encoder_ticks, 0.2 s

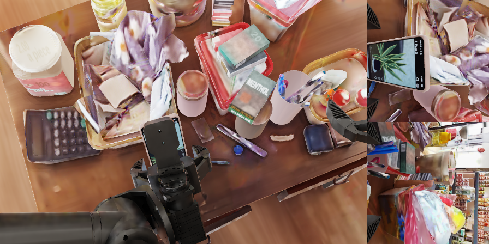R joints 24 -9 -48 -160 -26 62 38, 369 -345 207, 93 24 -28, 26 -97 1, 94. L joints -102 27 -117 -135 137 -22 77, 386 -11 99, 57 -11 -82, -13 -99 4, 94. Camera 174 43 955, 29 -12 -95, -37 -93 0
2316,1942,1498,232,1749,2755,2481,94,885,2361,714,506,3607,1801,2925,94

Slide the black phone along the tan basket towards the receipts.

2316,1942,1498,232,1749,2755,2481,94,871,2340,677,535,3616,1788,2884,94
